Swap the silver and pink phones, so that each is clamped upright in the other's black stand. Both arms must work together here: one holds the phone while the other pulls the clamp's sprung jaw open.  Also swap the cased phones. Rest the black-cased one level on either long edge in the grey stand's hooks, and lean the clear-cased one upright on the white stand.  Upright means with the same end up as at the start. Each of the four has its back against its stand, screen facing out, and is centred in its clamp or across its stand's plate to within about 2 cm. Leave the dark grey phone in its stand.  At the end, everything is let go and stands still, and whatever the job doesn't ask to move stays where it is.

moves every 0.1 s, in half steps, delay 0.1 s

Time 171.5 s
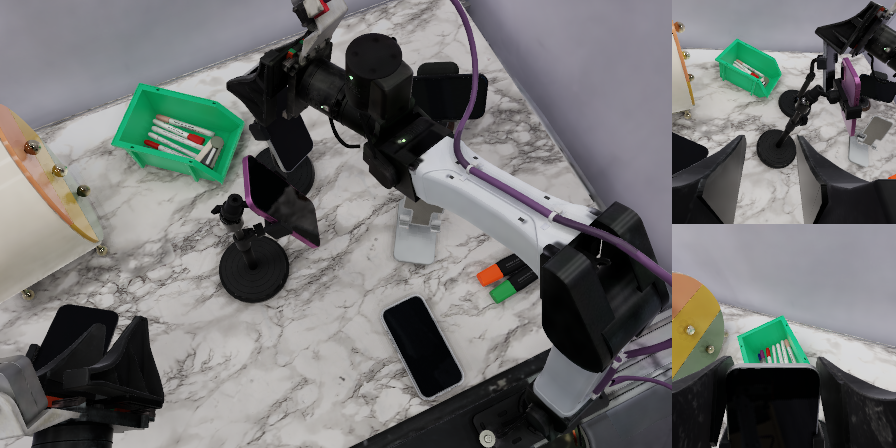C570 R472646362419504558557525578070 L447624276491513599595472513041

R505494504
R502494501 L498496499
R498494499
R497496497
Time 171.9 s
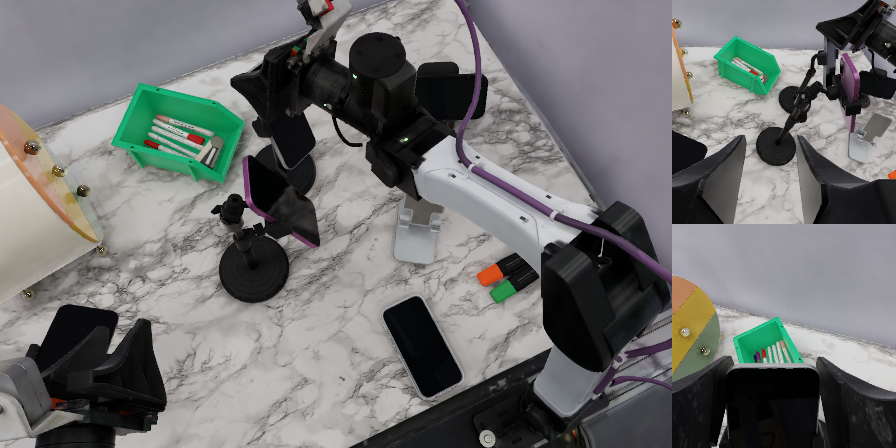C570 R473646363420504559558524578070 L448624276491513599595472513041

R497494497
R497494497
R497494497
R497496497
R497496497
R497496497
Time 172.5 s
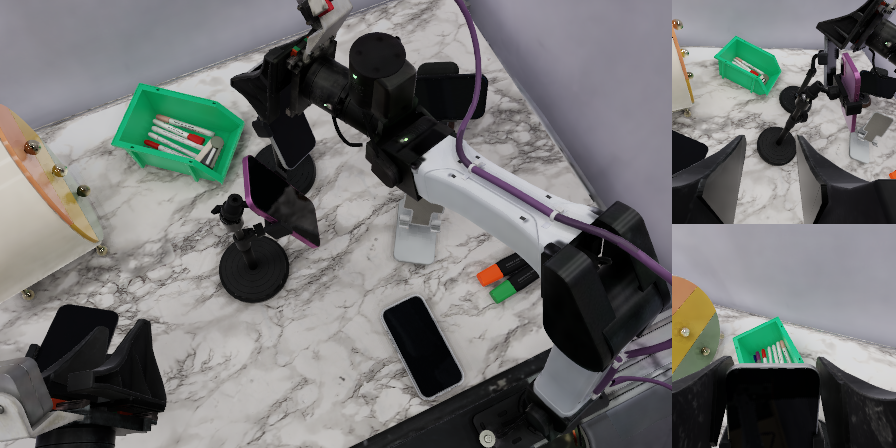C570 R473646363419504559558524578070 L447624276491513599595472512041

R497496497
R497496497
R499496497
R498496499
R498496499
R499512497497500497490 L502498501501500498540
R501530498492500492490 L502498501501500498540
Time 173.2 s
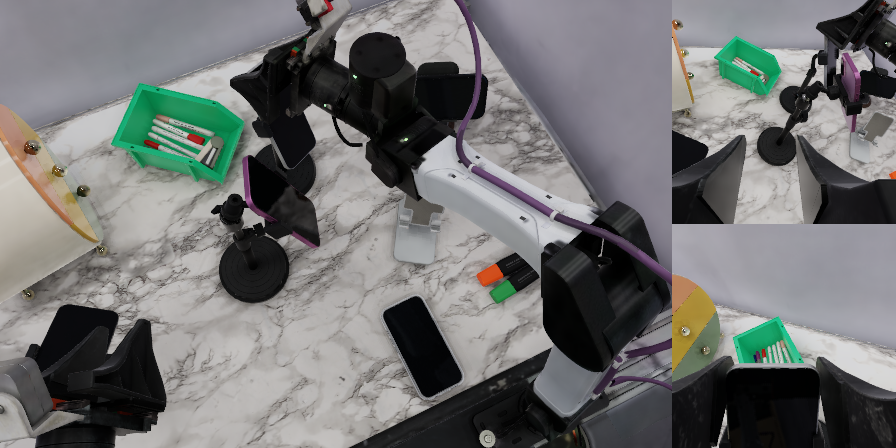C570 R473646363419504559558524578070 L448624276491513599595472512047

R501528498492500492520 L502498501501500498538
R499528497492500492520 L500498500501500498511
R501528498492500492519 L500500500501500498507
R499532497489500495500
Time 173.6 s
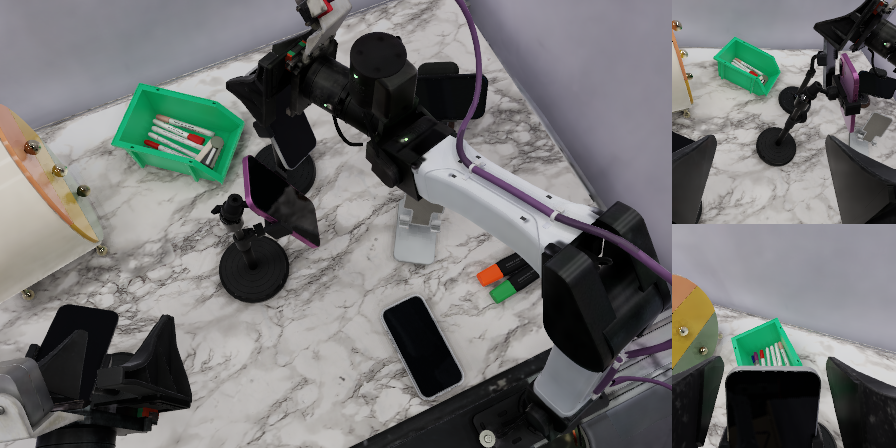C570 R473645363419502559558521579089 L448623276491513599595472512090

R497538497485500494500
R497542497483500495500
R497544497483500495500
R515540487484500493500
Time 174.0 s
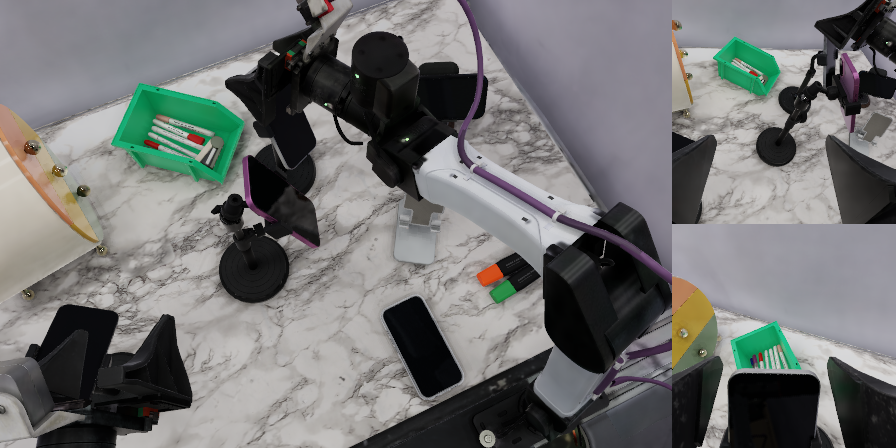C570 R474644363419502559558520579089 L448624276491513599595472512090

R530534476485498494500
R543528467485498494500
R551508464489498495500
R555496459489498495500
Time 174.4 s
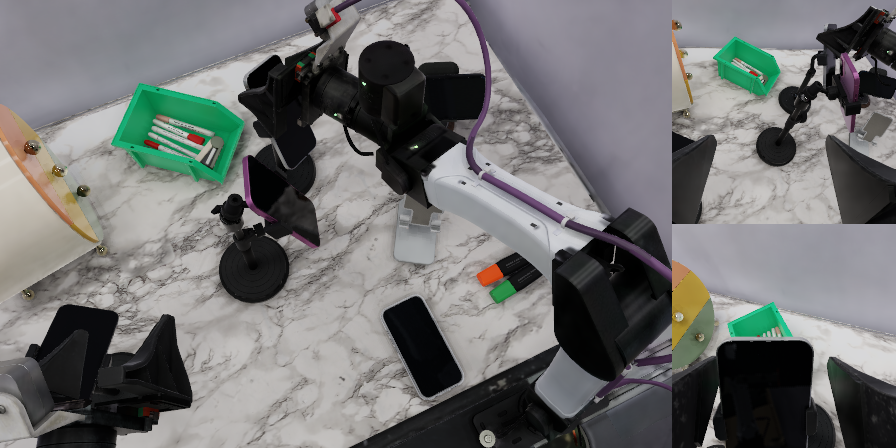C570 R478649360420508559559523577089 L448624276491513599595472512090

R559502451486498492500
R565522446476502481500
R569540443467504470500
R554546452467504470500
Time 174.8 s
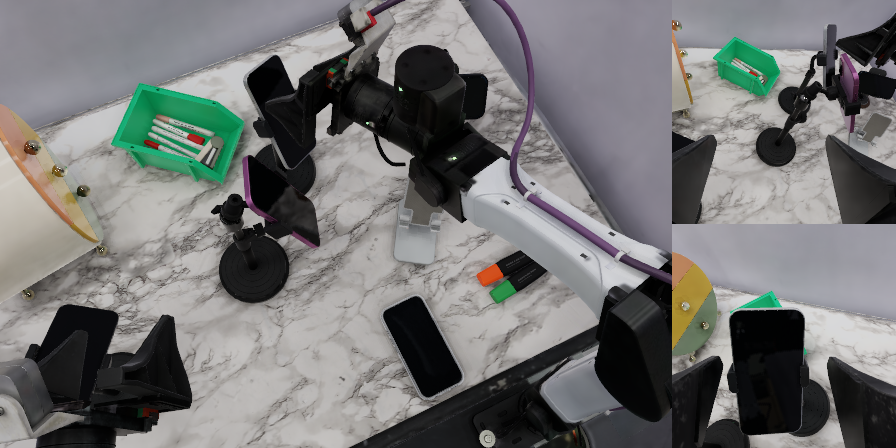C570 R488645354421513560561524575089 L448623276491513599595472512090

R558560449466504468500
R562570444463504464500
R563568447465506465500
R563568436466506463500
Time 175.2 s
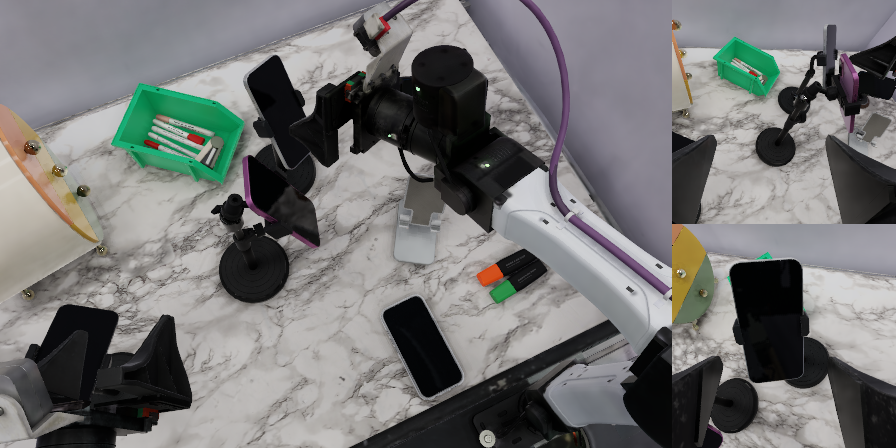C570 R495648347424530558565527571089 L448623276491513599595472512090

R561568431466506463500
R554568436469504467500
R551574433469504467500
R551580429467504466500
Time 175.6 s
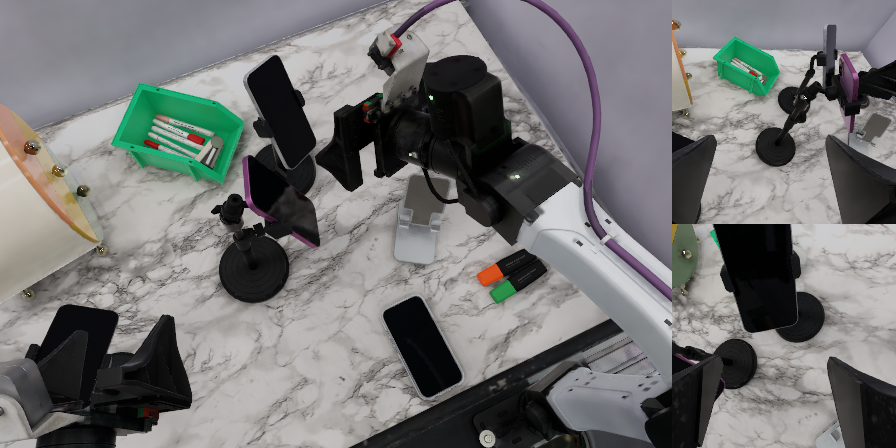C570 R504652338431546556571526566089 L448623276491513599595472512090

R548580427469504467500
R548578421466502468500
R551576420466504468500
R552572422468506468500
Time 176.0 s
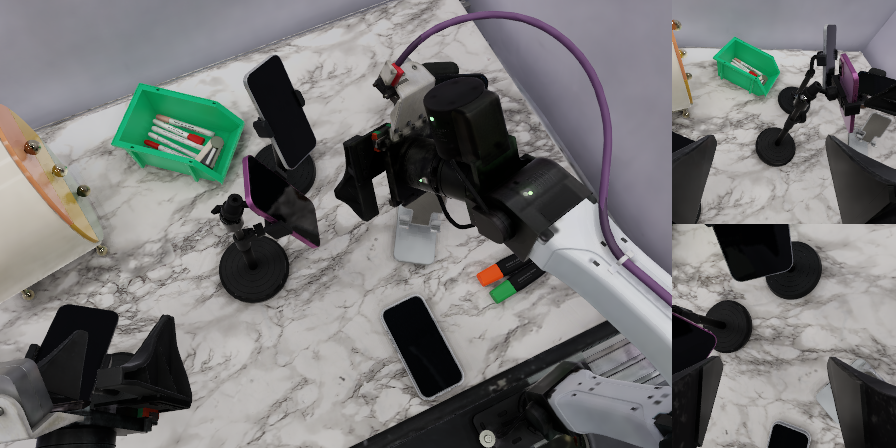C570 R510659329438561550575525562089 L448623276491513599595472512090

R553574419467506466500
R554576417467506466500
R553572420467506466500
R554574417465508465500
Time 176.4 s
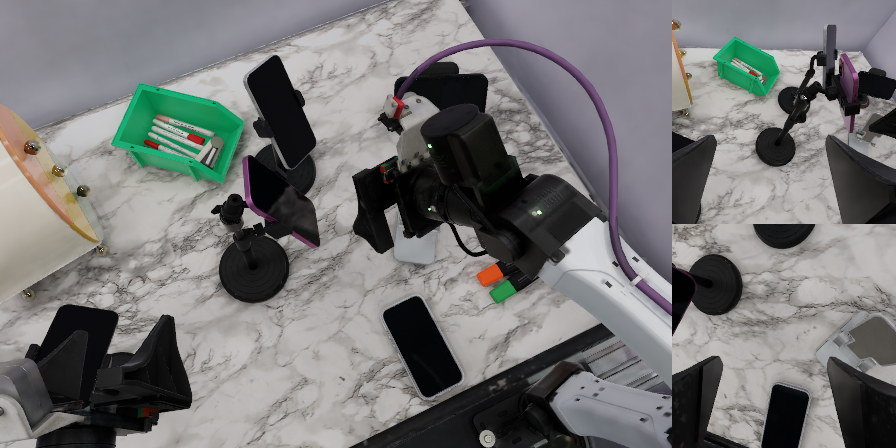C570 R516665319447573544578522558089 L448623276491513599595472512090

R553570414466508463500
R552566418468508464500
R553566414467510461500
R556566413467510461500
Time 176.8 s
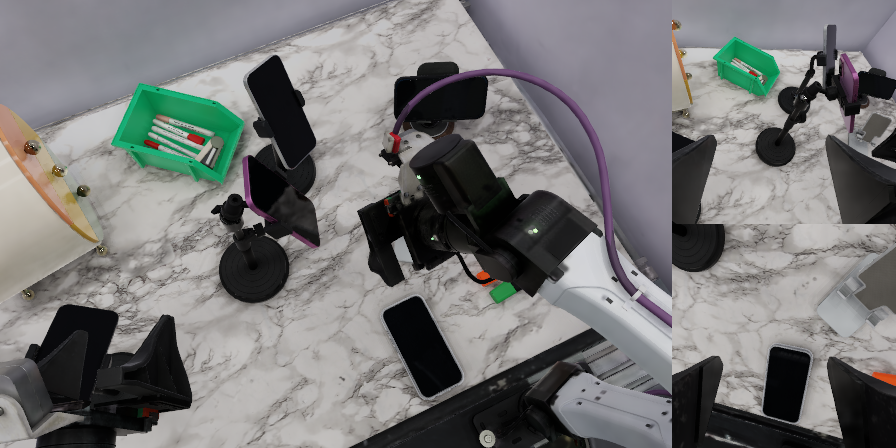C570 R522672308458584535582518554089 L448623276491513599595472512090

R552562422470510463500
R553568420468510459500
R552570422465510456500
R545564432468510459500
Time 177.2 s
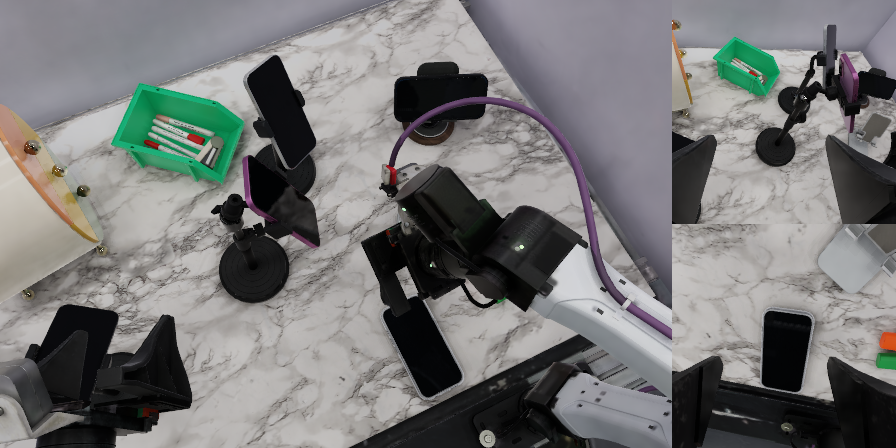C570 R526678298470592526585513550089 L448623276491513599595472512090

R546570431465510456500
R549572428464510453500
R546576424460508452500
R546576426457508453500
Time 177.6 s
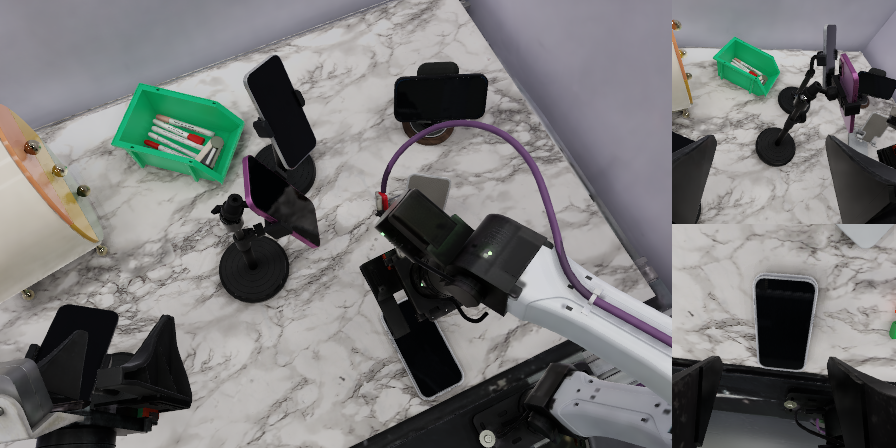C570 R529686290485598514588507547089 L448623276491513599595472512090

R534572447465508461500
R521568463472506470500
R517562472480504480500
R512558479486502487500
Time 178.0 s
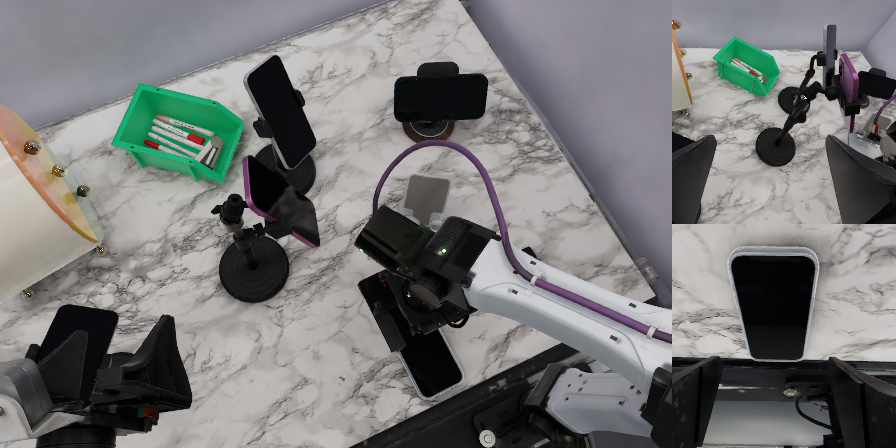C570 R532696286500600501590499544089 L448623276491513599595472512090

R511544481490502489500
R513534480490502489500
R516532479488502488500
R515524480490502489500
